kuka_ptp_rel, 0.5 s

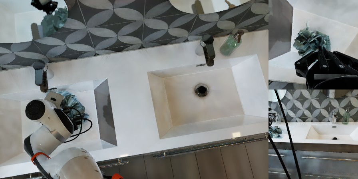R joints 37 18 8 -116 -6 140 19, 441 436 147, 7 4 -100, -51 86 0, 9. Camera 294 74 1375, 25 3 -97, 12 -99 0

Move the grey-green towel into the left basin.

PTP_REL {A1 -2.33, A2 -0.59, A3 0.70, A4 -4.43, A5 -0.72, A6 3.82, A7 -1.12}
GRIP(0.2)
